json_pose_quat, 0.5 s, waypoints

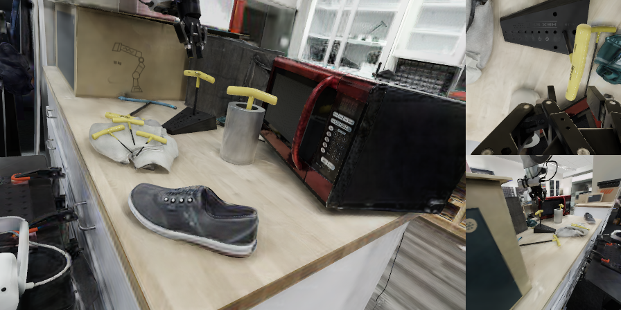R 625 184 245, 13 -32 -94, 94 35 1, 42. Camera 144 -657 307, 61 70 -38, 79 -59 18
{"arm": {"position": [0.625, 0.184, 0.245], "rotation": [0.145, 0.561, 0.810, -0.094], "gripper": 0.042}}

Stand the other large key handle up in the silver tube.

{"arm": {"position": [0.632, 0.198, 0.236], "rotation": [0.143, 0.563, 0.808, -0.101]}}
